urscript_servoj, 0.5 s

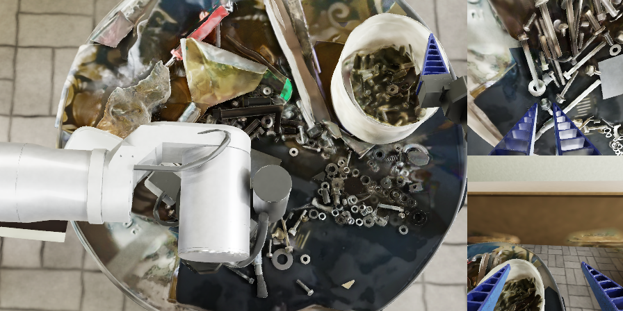R joints -24 -15 -8 -129 -17 71 -87, 536 -221 197, 94 15 -29, 15 -99 0, 103. L joints -83 46 -74 -112 83 82 -51, 295 51 20, 0 -1 -100, 82 -57 0, 24. Camera 186 36 879, 26 2 -97, 9 -100 0
servoj([-0.4164, -0.2629, -0.1437, -2.2451, -0.3048, 1.2418, -1.5230]) # right
rq_move(0) # right
servoj([-1.4506, 0.8018, -1.2948, -1.9489, 1.4471, 1.4275, -0.8892]) # left
rq_move(196) # left

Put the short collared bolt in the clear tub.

servoj([-1.4255, 0.7974, -1.2734, -1.9495, 1.4293, 1.4444, -0.8761]) # left
rq_move(255) # left
